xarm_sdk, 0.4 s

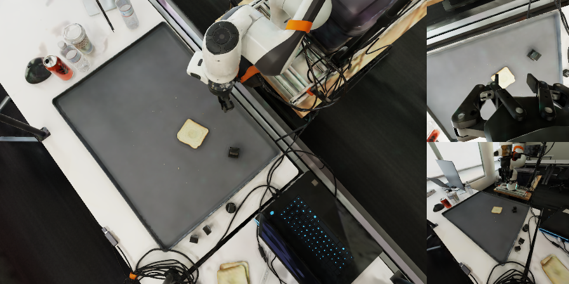R 383 94 276, -3 1 -100, 27 96 1, 60. Camera 605 328 1105, -13 -16 -98, -78 63 0
arm.set_servo_cartesian([382.9, 93.8, 276.2, 179.7, -1.7, 164.1])
arm.set_gripper_position(577)

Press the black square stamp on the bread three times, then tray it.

arm.set_servo_cartesian([395.6, 141.8, 234.0, 179.6, -1.2, 153.0])
arm.set_gripper_position(573)
